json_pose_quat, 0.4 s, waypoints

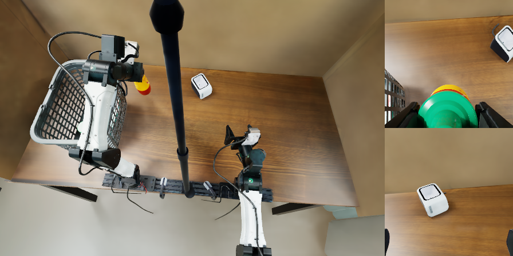R 244 -212 196, 97 23 -2, 22 -96 -18, 102. L 347 230 395, 70 -7 -71, -8 -100 1, 42. Camera -194 -28 988, 47 3 -88, 9 -100 2
{"right": {"position": [0.244, -0.212, 0.196], "rotation": [0.145, -0.713, -0.017, -0.686], "gripper": 0.102}, "left": {"position": [0.347, 0.230, 0.395], "rotation": [0.022, 0.923, -0.037, 0.382], "gripper": 0.042}}

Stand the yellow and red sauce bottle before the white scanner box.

{"left": {"position": [0.363, 0.189, 0.261], "rotation": [0.033, 0.937, -0.082, 0.338], "gripper": 0.030}}
